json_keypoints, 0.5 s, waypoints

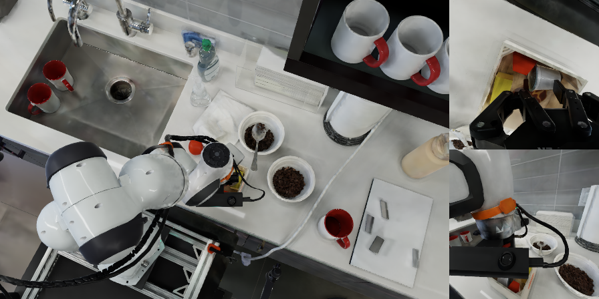R 247 -162 51, -2 2 -100, -41 91 2, 42. Camera -8 -307 1401, 27 12 -96, 41 -91 0
{"arm": {"points": [249.8, -164.2, 171.1, 259.8, -190.5, 50.4, 234.8, -134.2, 51.8]}}

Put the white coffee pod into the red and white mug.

{"arm": {"points": [256.8, -172.3, 170.7, 266.7, -198.8, 50.1, 241.5, -142.4, 51.4]}}
